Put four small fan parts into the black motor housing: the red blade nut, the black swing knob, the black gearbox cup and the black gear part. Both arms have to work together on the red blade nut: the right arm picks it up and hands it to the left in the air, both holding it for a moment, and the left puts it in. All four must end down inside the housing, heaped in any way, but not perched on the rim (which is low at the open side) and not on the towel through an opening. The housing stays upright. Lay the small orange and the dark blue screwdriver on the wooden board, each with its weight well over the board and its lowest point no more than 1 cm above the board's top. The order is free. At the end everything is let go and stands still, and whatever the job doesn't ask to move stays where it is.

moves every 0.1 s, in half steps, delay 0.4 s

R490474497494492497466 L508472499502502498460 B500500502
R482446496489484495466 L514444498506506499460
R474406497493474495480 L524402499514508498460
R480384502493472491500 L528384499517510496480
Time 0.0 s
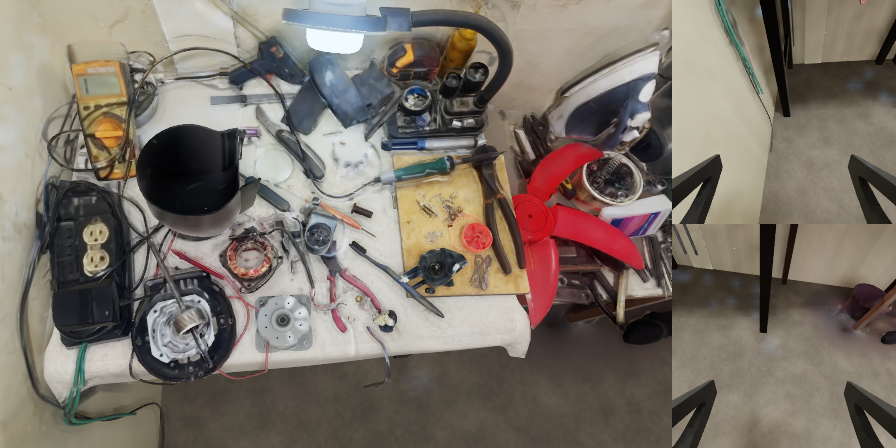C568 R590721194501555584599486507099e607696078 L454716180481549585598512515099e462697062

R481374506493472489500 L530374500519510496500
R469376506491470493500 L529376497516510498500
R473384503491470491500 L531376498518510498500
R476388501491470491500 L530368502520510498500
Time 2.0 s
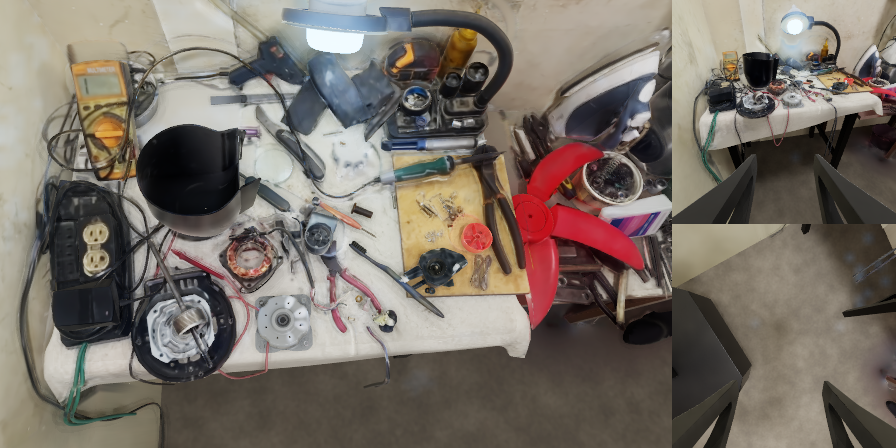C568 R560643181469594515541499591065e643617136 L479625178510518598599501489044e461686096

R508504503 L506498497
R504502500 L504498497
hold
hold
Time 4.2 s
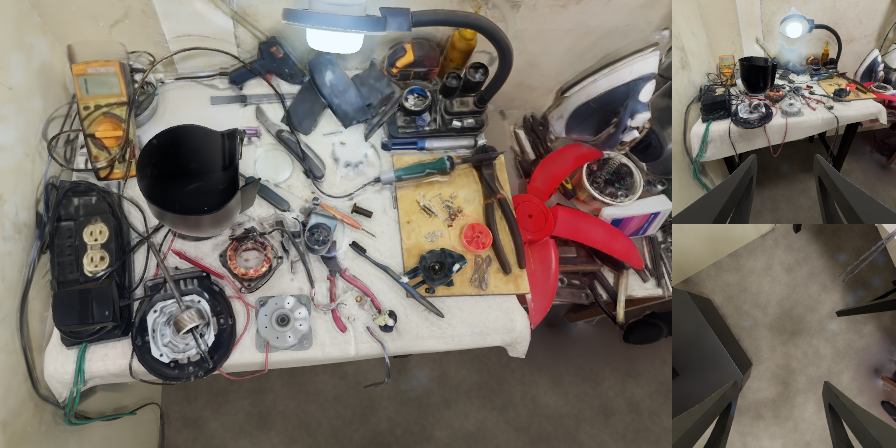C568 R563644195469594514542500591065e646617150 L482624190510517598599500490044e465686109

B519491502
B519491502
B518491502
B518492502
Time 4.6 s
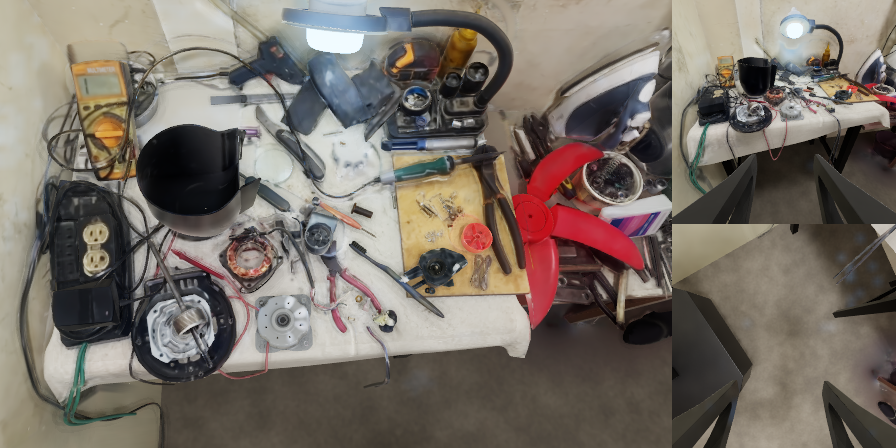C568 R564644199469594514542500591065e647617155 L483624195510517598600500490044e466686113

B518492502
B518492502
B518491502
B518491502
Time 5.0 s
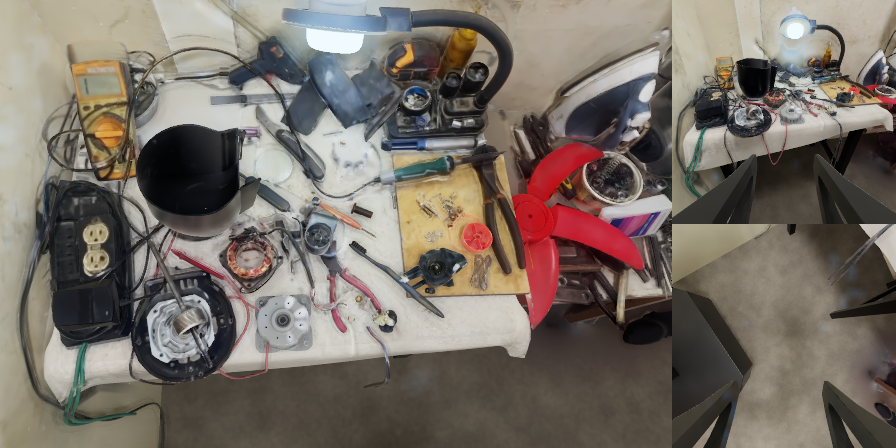C568 R565644204469594514541500591065e648617160 L484624200509517598600500490044e467686118

B518491502
B519491502
B519491502
B519491502
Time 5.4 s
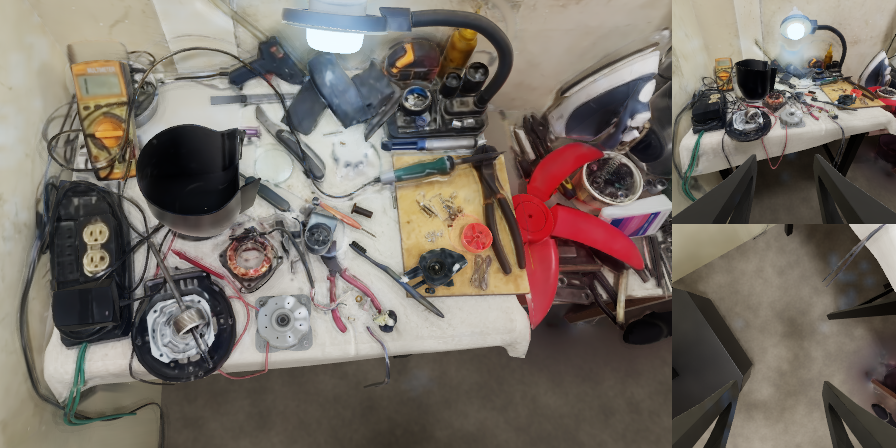C568 R566644209469594514541500591065e649617166 L485624204509517598600500491044e468686123

B519491502
B518491502
B518492502
B518492502
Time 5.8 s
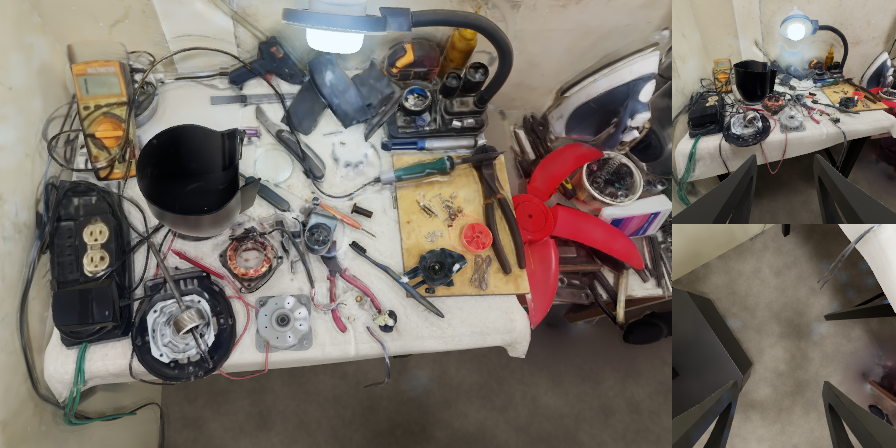C568 R567644214469594514541500591065e650617171 L486624209509517598600500491044e470686127

B518492502
B518491502
B518491502
B519491502
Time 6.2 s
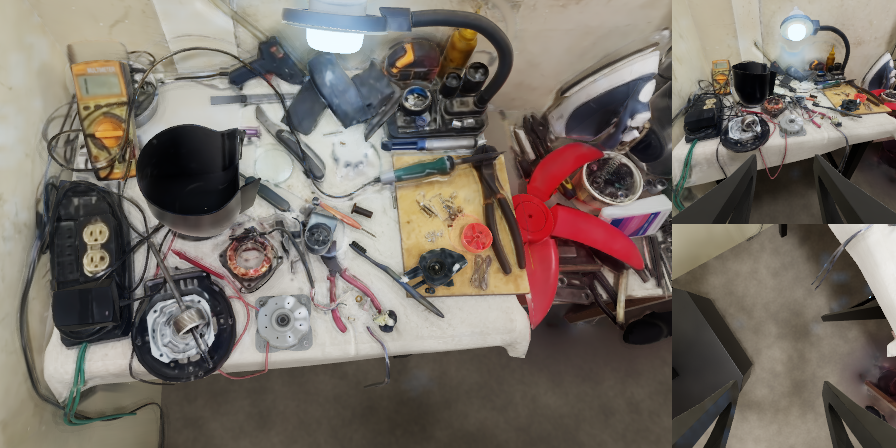C568 R567644219469594514540500592065e651617176 L487624213508517598600500492044e471686132

B519491502
B519491502
B519491502
B518491502
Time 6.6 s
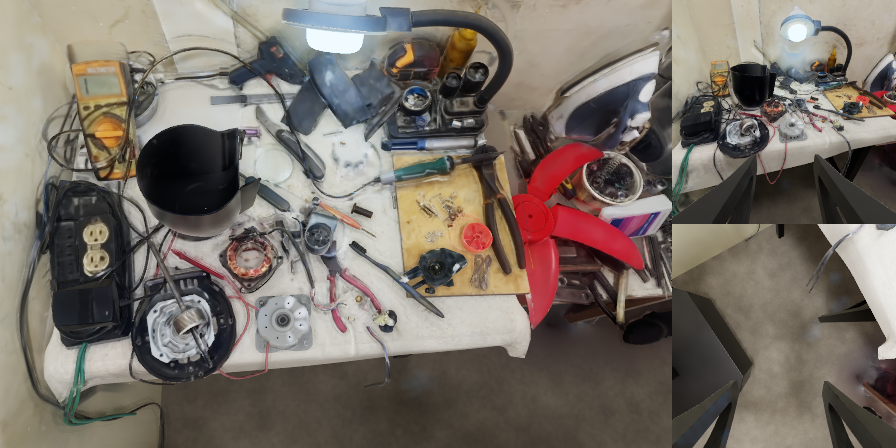C568 R568644224469594513540500592065e652617181 L487624218508517598600500492044e472686136

B518491502
B518492502
B518492502
B518492502
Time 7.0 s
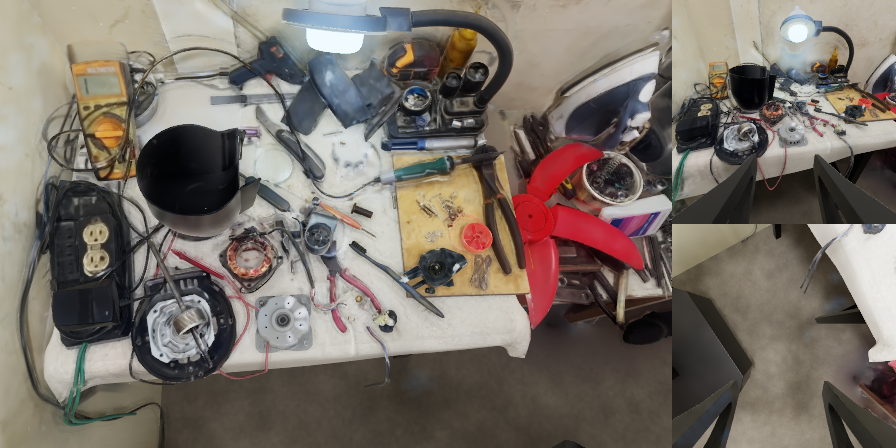C568 R569644229469594513540500592065e653617187 L488624223507517598600500492044e473686141

B518491502
B518491502
B518491502
B519491502
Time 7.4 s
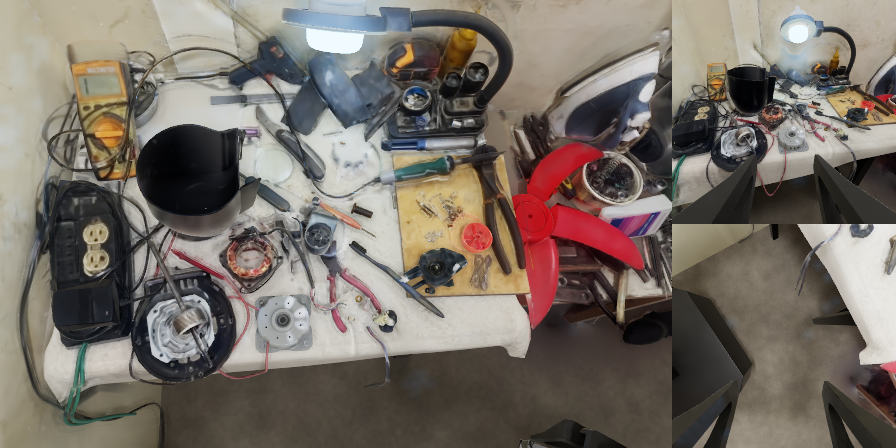C568 R570644234469594513539500592065e653617192 L489624227507517598600500493044e474686145

B519491502
B519491502
B519491502
B518491502
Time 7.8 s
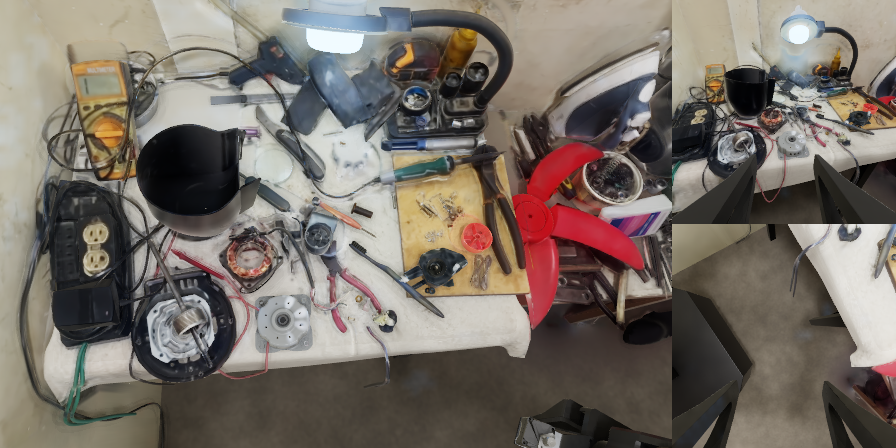C568 R570644239469594513539500592065e654617197 L490624232507517598600500493044e475686150

B518492502
B518492502
B518492502
B518491502
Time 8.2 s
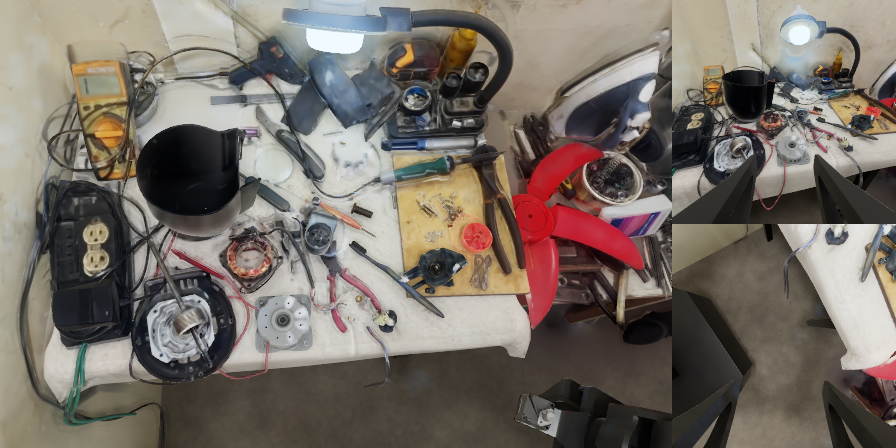C568 R571644244469594513538500592065e655617203 L490624237506517598600500494044e476686155

B518491502
B518491502
B519491502
B519491502
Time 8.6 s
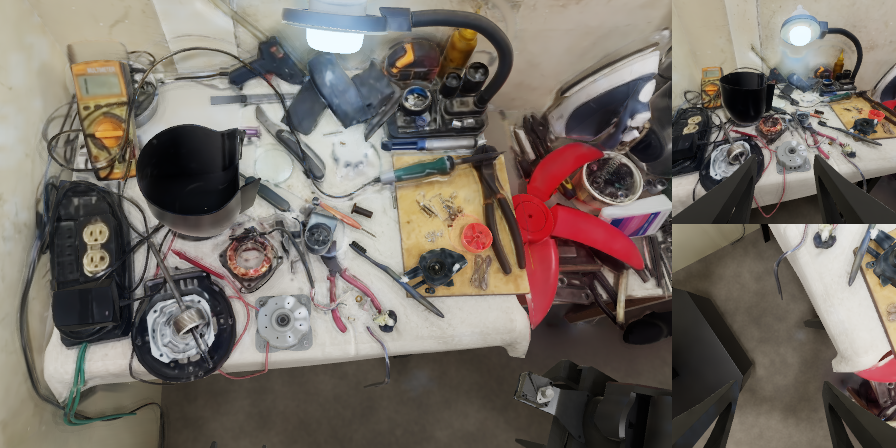C568 R572644249469594513538500592065e656617208 L491624241506517598600500494044e477686159

B519491502
B519491502
B518491502
B518491502
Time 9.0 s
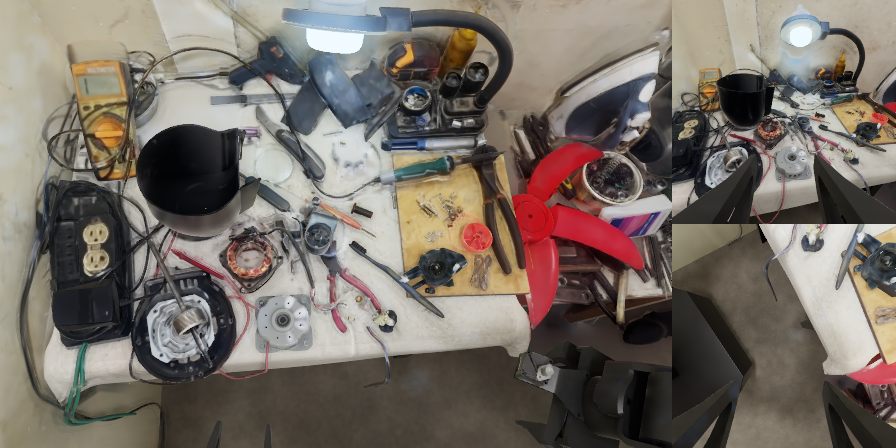C568 R572644254469594513538500593065e657617213 L492624246506517598600500494044e478686164

B518492502
B518492502
B518492502
B518491502
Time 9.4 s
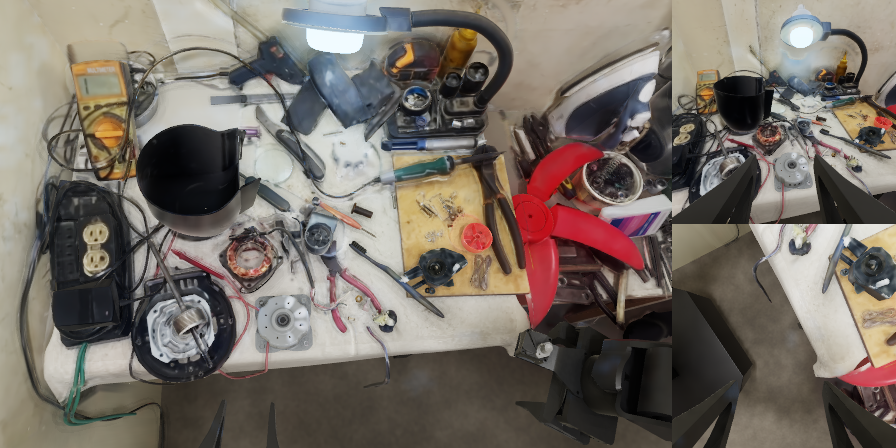C568 R573644259469594513537500593065e658617218 L492624251505517598600500495044e479686168

B518491502
B519491502
B519491502
B519491502
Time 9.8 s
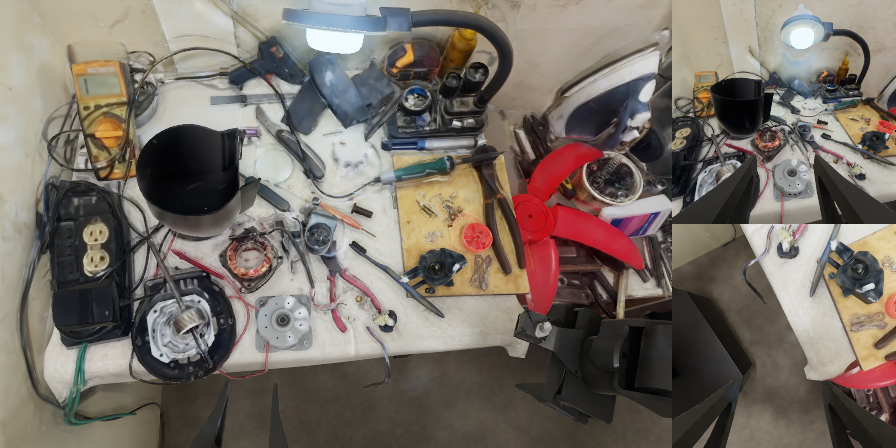C568 R573644264468594513537500593065e658617224 L493624255505517598600500495044e480686173

B519491503
B518491502
B518491502
B518491502
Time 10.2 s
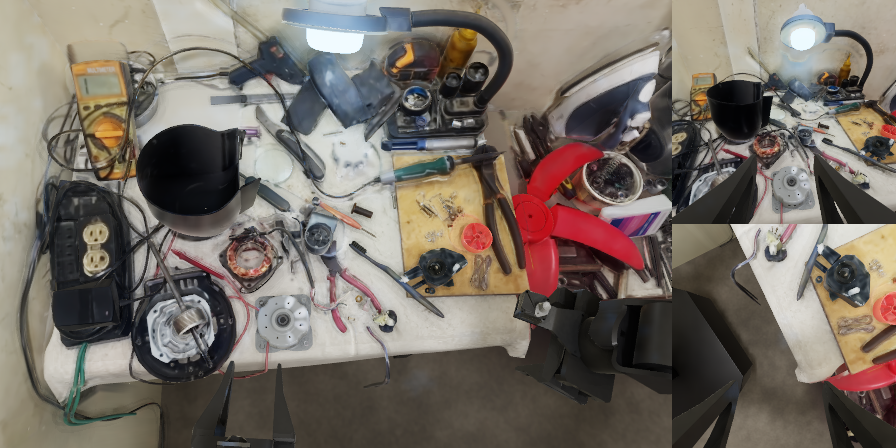C568 R574644269468594512537500593065e659617229 L493624260504517598600500495044e481686178

B518491502
B518492502
B518492502
B519492502
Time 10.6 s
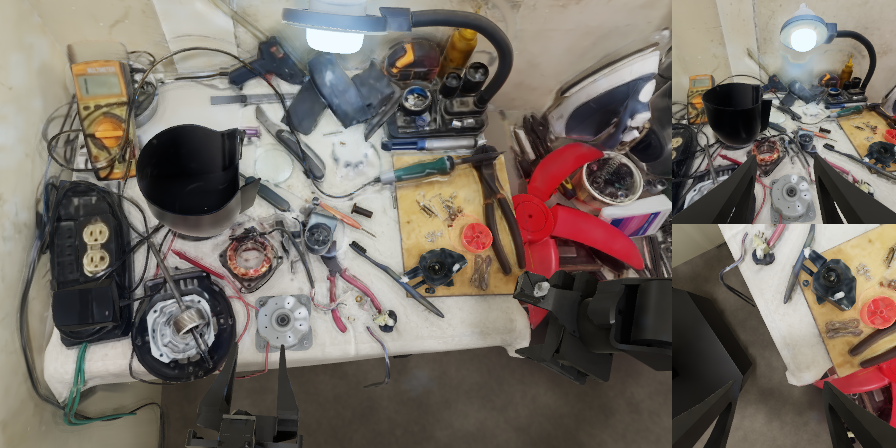C568 R575644274468594512536500593065e660617234 L494624265504517598600500496044e482686182

B519491502
B519491502
B519491502
B518491502
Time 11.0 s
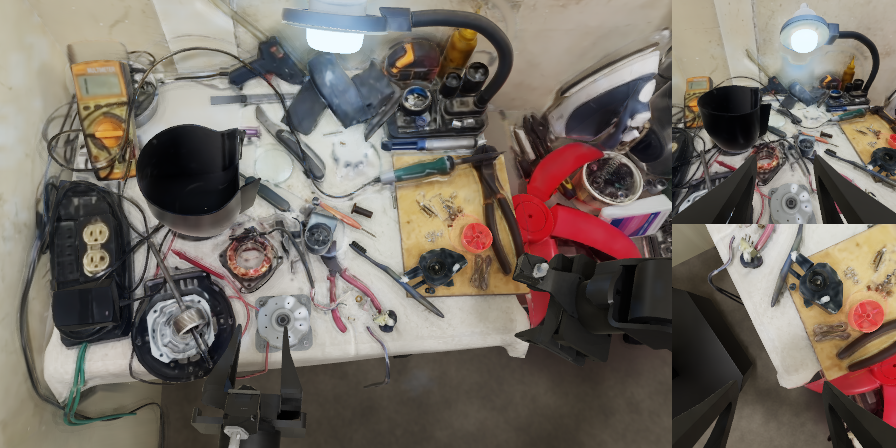C568 R575644279468594512536500593065e660617239 L495624269504517598600500496044e482686187

B518491502
B518491502
B518491502
B518491502
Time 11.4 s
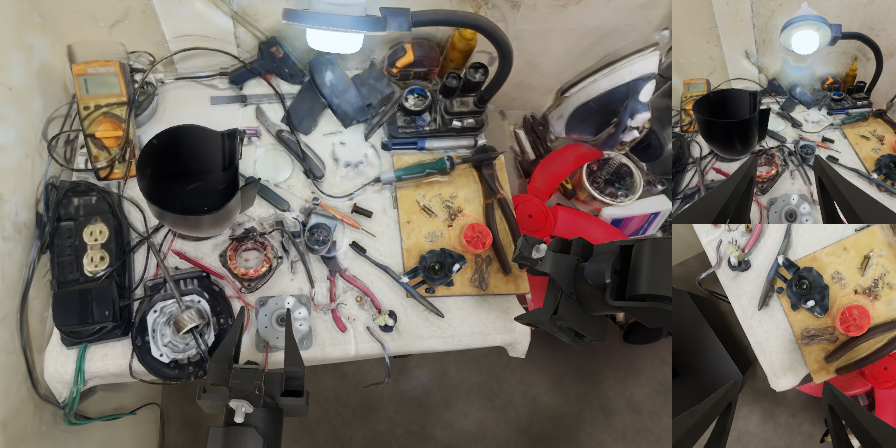C568 R576644284468594512536500593065e661617245 L495624274503517598600500497044e483686191

B518491502
B518491502
B518492502
B519492502
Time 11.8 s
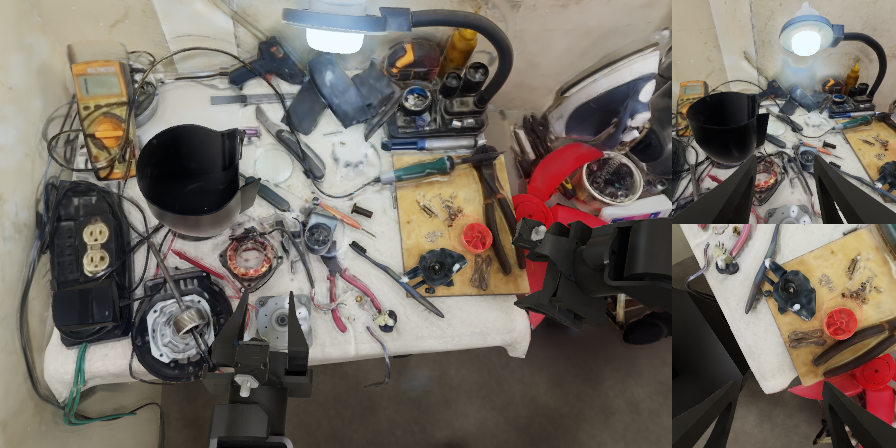C568 R576644289468594512535500594065e662617250 L496624279503517598600500497044e484686196

B519492502
B519491502
B519491502
B518491502
